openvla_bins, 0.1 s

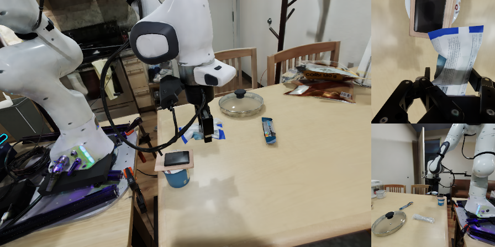R 58 28 553, 16 81 56, -13 -55 83, 65. Camera 475, -17 -82 -54

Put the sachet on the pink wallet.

118 133 126 128 128 128 75
